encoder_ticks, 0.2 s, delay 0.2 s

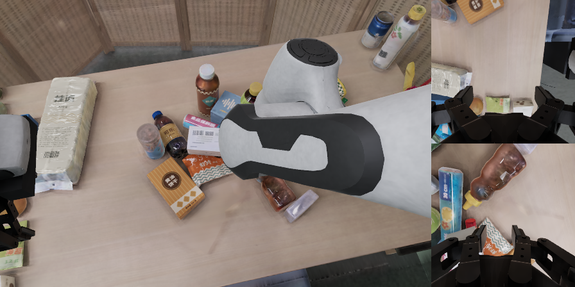R joints 3 -7 11 -153 19 146 70, 398 -134 146, -3 16 -99, -88 46 10, 36. L joints 0 -41 -1 -153 1 112 44, 332 252 324, 1 2 -100, -100 -1 -1, 85. Camera 150 -1 770, 44 -9 -89, -21 -98 0
2085,1974,2172,305,2267,3710,2850,36,2051,1583,2042,308,2057,3328,2548,85

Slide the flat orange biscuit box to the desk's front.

2132,2001,2234,311,2327,3818,3021,20,2051,1583,2042,308,2057,3328,2548,85
